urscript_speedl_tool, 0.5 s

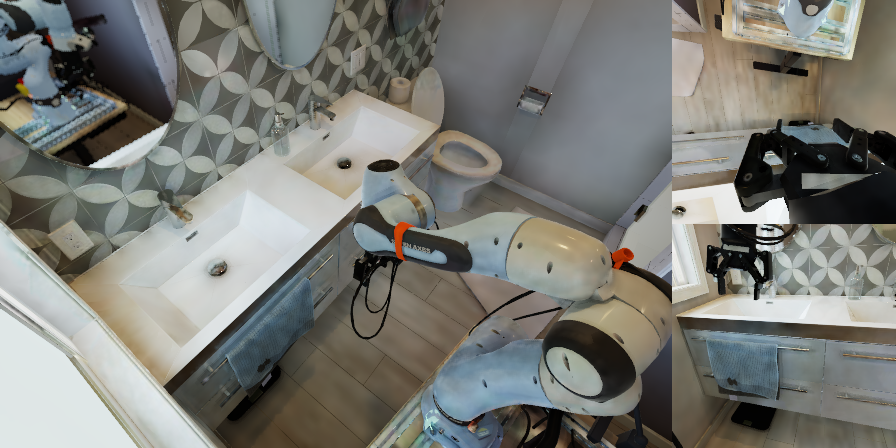R 102 871 555, 1 99 -17, -64 -12 -76, 84. Camera 1043, 0 76 65, 100 0 0

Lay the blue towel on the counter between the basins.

speedl(in_tool([-0.089, -0.056, 0.103, -0.41, 0.15, 0.76]), a=5)
rq_move(28)
